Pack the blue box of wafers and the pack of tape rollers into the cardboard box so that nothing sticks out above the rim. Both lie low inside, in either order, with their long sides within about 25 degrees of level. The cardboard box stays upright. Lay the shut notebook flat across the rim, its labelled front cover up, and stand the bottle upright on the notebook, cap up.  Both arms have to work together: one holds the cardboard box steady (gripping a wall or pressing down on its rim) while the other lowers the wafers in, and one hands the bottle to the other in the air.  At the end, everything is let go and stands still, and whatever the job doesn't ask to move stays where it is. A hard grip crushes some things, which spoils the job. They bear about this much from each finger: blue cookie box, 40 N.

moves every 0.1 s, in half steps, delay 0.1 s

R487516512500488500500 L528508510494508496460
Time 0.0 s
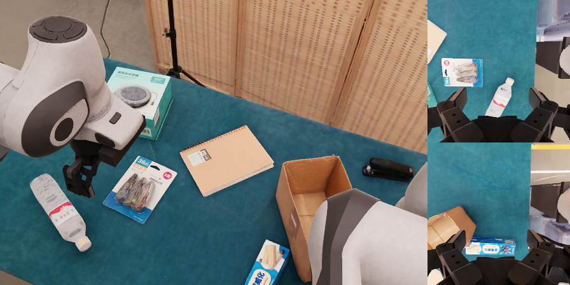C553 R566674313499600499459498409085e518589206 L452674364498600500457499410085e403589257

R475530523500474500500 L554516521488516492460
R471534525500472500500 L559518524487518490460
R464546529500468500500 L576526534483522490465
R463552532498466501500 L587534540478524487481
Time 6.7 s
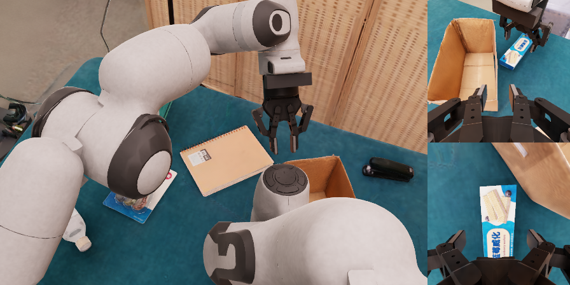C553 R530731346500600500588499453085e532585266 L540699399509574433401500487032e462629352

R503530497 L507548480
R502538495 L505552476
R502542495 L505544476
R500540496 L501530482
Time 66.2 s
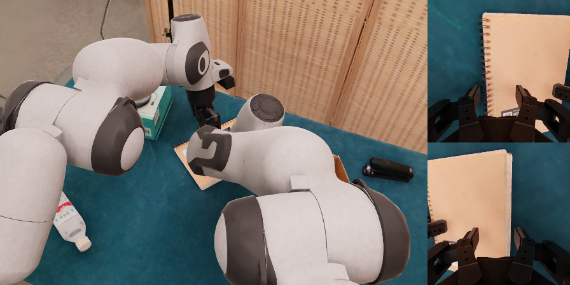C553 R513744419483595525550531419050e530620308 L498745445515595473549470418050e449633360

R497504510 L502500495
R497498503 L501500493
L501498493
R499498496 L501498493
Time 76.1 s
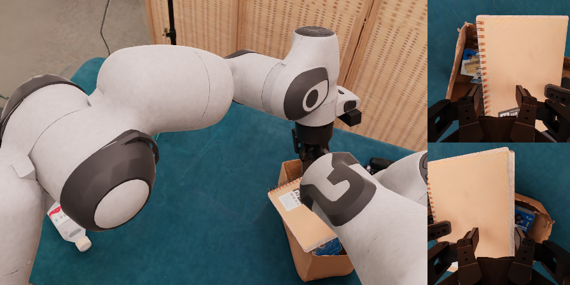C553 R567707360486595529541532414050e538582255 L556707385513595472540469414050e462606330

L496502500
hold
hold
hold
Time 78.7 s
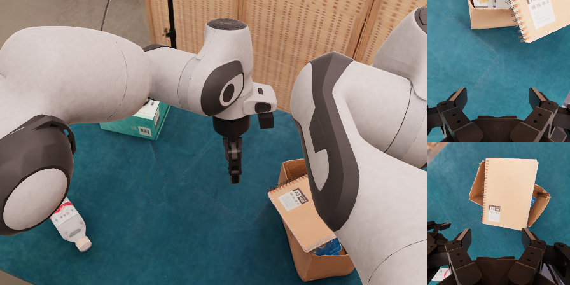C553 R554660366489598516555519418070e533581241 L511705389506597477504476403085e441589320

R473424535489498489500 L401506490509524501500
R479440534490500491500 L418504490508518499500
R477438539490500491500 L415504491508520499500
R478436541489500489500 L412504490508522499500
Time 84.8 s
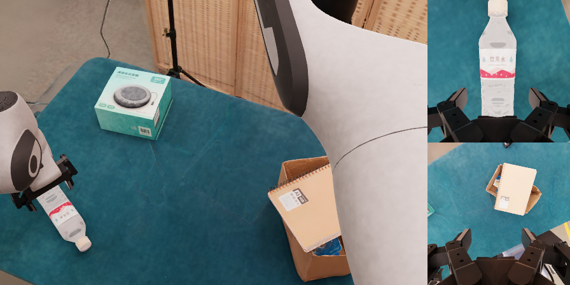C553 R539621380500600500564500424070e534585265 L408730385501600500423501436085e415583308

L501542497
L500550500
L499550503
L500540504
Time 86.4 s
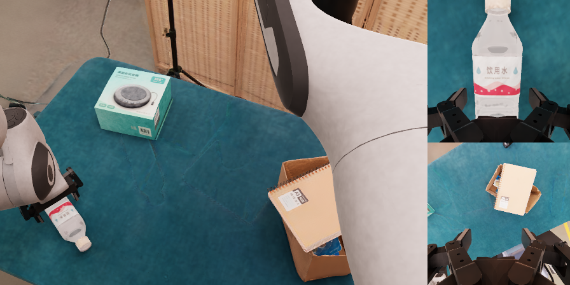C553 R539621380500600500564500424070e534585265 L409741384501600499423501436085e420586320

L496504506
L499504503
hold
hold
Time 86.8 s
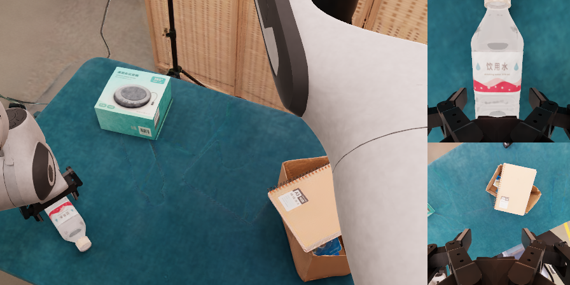C553 R539621380500600500564500424070e534585265 L408742385501600500423500436085e420587321

hold
hold
hold
L500498500500502500460
L500496500500502500460
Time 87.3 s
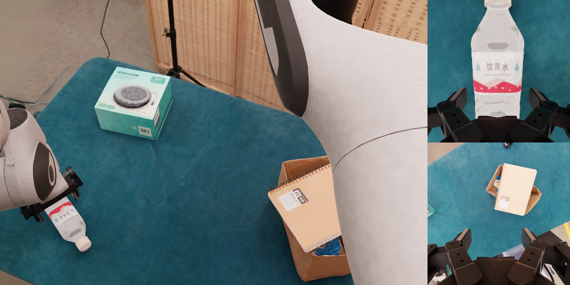C553 R539621380500600500564500424070e534585265 L408742385500600500423500436083e420587322

L500498500500502500460
L500498500500500500460
L499498498500500500460
L499498498500500500460
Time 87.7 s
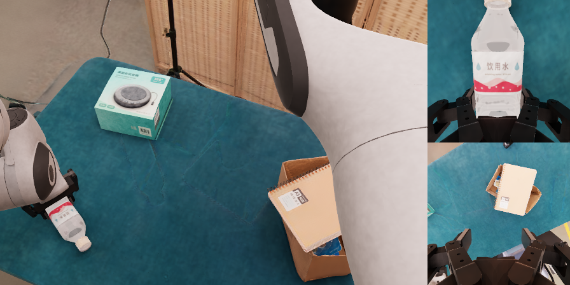C553 R539621380500600500564500424070e534585265 L408742385500600500423500436054e420587322

L499468498500500500460
L501440497
L514414497497500497490
L534394493493498492490
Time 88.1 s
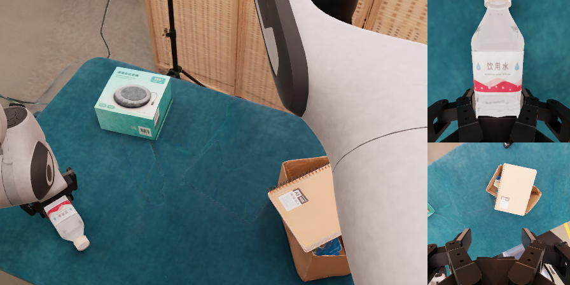C553 R539621380500600500564500424070e534585265 L407740386499600500422499437053e419586319

L548384489492498490490
L566396486486500486490
L579412483481500484490
L589428481476500484490
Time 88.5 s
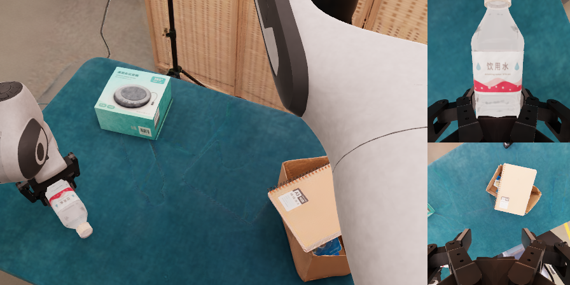C553 R539621380500600500564500424070e534585265 L413727386505600495422501437053e416582308

L574452485480498487490
L577458488480498487490
L581458487476496484490
L589452486474496483490
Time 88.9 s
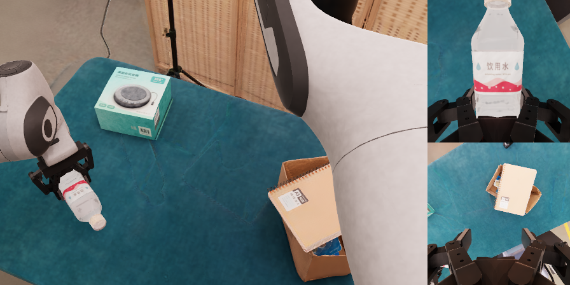C553 R539621380500600500564500424070e534585265 L424720385512598485421500438053e416582304

L571460489480498487490
L572460492479500485490
L576460491476498484490
L586458489472498483490
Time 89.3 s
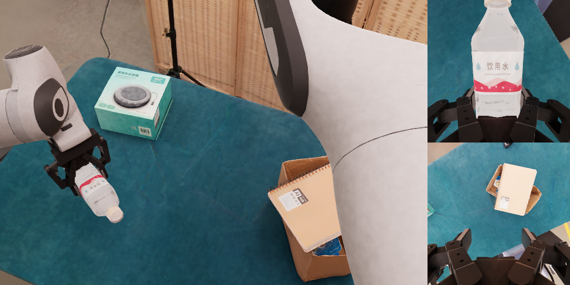C553 R539621380500600500564500424070e534585265 L435714384520595476421501438053e417582304

L569468494476500488490
L569470496476502488490
L574470496473500487490
L584464494470500484490
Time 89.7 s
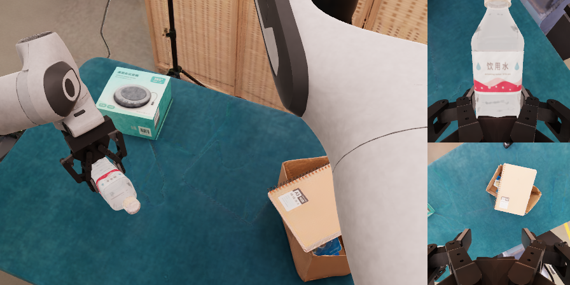C553 R539621380500600500564500424070e534585265 L446708383527590467421501438053e419582306

L568472496476500488490
L570470498476502488490
L574466496473500487490
L584460494470500484490
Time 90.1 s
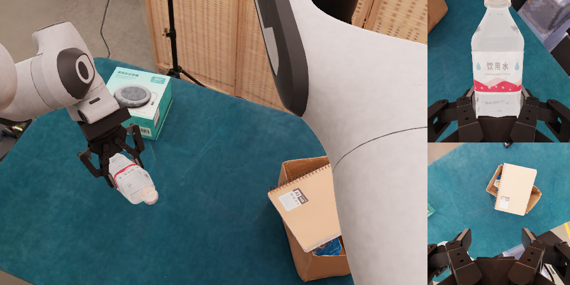C553 R539621380500600500564500424070e534585265 L457703383534584458421501439053e421583310

L566468497476500488490
L568466498474502489490
L572464497473500487490
L584456494470500484490
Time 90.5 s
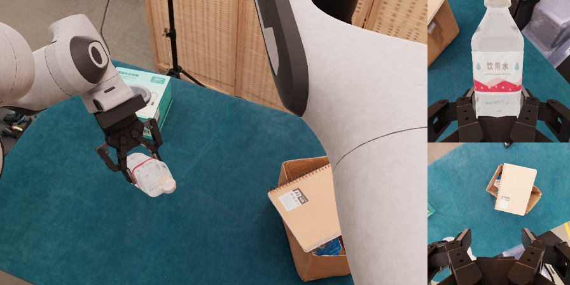C553 R539621380500600500564500424070e534585265 L468698382540576449421502439053e424585315

L566466497475500491490
L568464496475502491490
L572460497472500490490
L582454495469500487490
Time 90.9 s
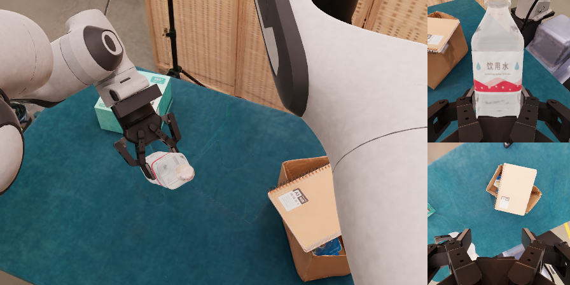C553 R539621380500600500564500424070e534585265 L479693381546567442420502440053e428587320

L564462498475500491490
L566464497475502491490
L572460497472502490490
L582452495469502487490
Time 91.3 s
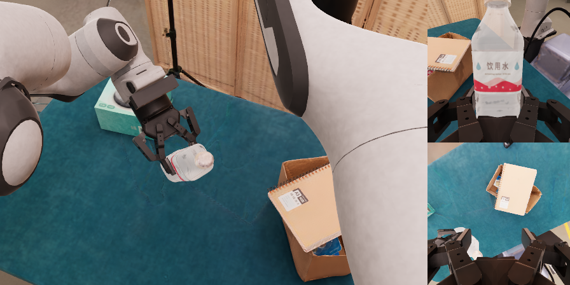C553 R539621380500600500564500424070e534585265 L489688381551557435420503440053e431589324

L565462495475502491490
L568464496473502492490
L572462497472502490490
L583456497469502487490
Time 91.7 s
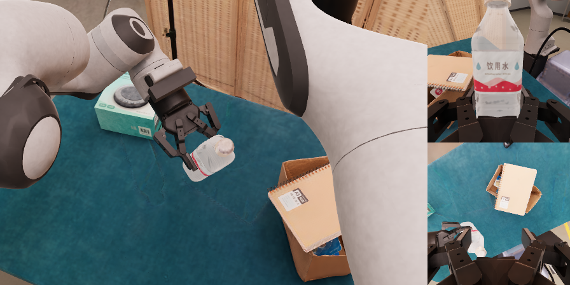C553 R539621380500600500564500424070e534585265 L500683380555546430420503440053e434592329

L564466498475504491490
L568468498473504492490
L573468499472504490490
L583464497469504487490
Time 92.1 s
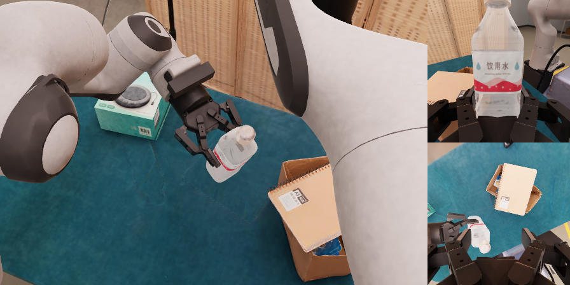C553 R539621380500600500564500424070e534585265 L512679380558533425420503440053e438596334

L564470498475506491490
R500514500 L568474496475506491490
R500526500 L573474499472506490490
R501540497 L584470499469506487490
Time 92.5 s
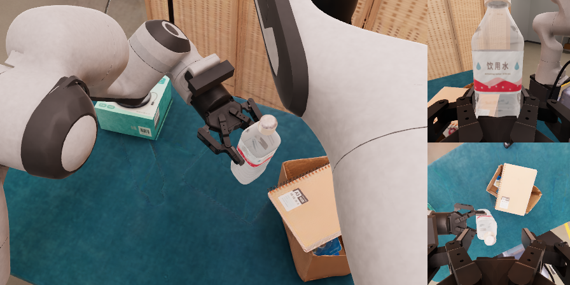C553 R539621380500600500564501424070e534585265 L523676379559521422420503440053e441601339

R502534495 L564476498475506491490
R503546490 L565480500475508491490
R501550487 L561480501475506491490
R500546485 L552478501477506492490
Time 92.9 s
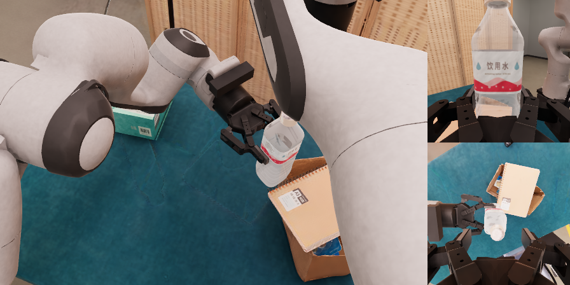C553 R539628382500600500564500423070e534585264 L534674379560508421420503440053e445606344

R501546482 L534482499483506496490
R501540482 L514484498489508500490
R500534483 L502482499493506503490
R500524483 L496480500493506503490
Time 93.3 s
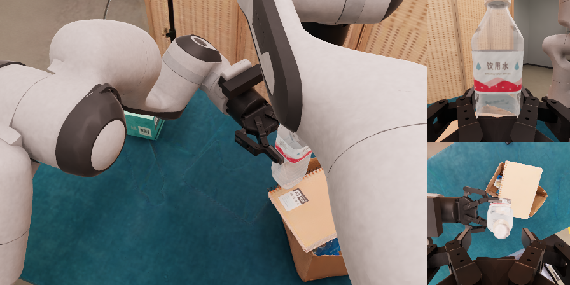C553 R540635381500600500564500423070e534584263 L540674379560502420420503440053e447610347

R500520485 L496480500493506503490
R499516487 L495482498493506503490
R499514487 L496486500493504505490
R499514487 L498494501
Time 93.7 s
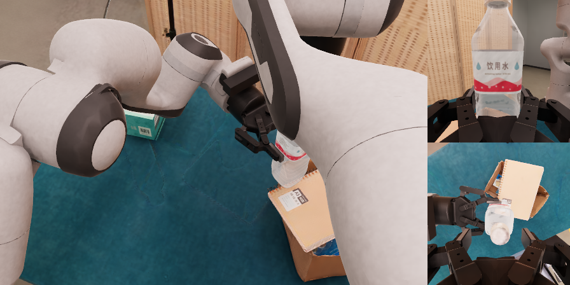C553 R540639381500600500564500423070e534584262 L540672379559500419419502441053e447611347

R499514487
R500514489
R500508489
R500502489
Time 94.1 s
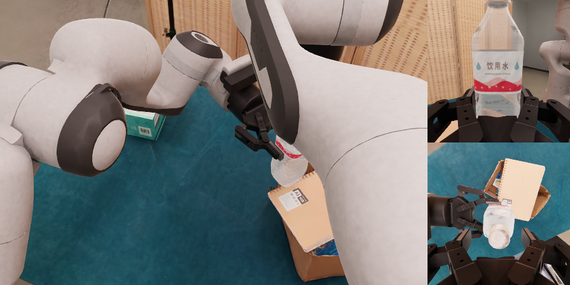C553 R540642381500600500564500423070e534584261 L540672379558500419419500442053e448611347

R500498489
R498496490
R498494490
R499496492
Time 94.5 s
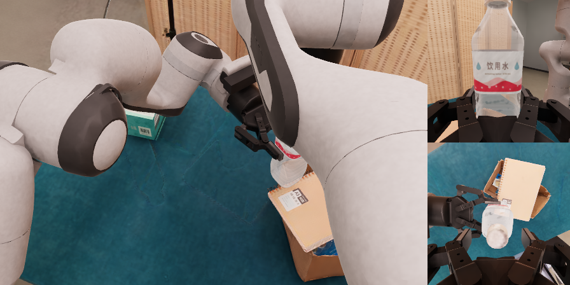C553 R540642380500600500564500423070e534584261 L540672379558500419419499442053e448611347

R499498496
hold
R501504502
R500504504
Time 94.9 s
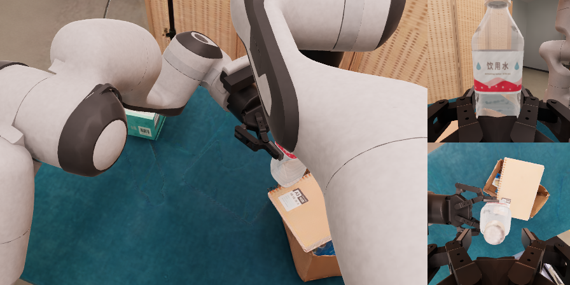C553 R539642379500600500564501424070e533583259 L540672379558500419419500442053e448611347

R500502504
hold
hold
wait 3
R500500504500500500460
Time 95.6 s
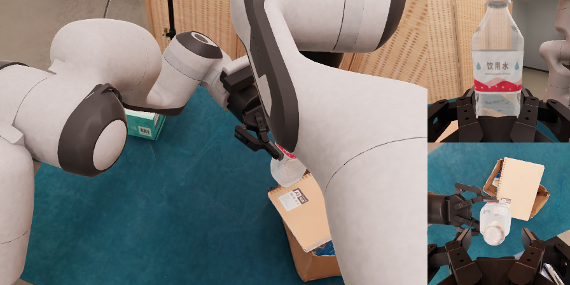C553 R539642379500600500564500424070e533583259 L540672379558500419419500442053e448611347

R500500504500500500460
R500500504500500500460
R500500504498500501460
R500500504498500501460
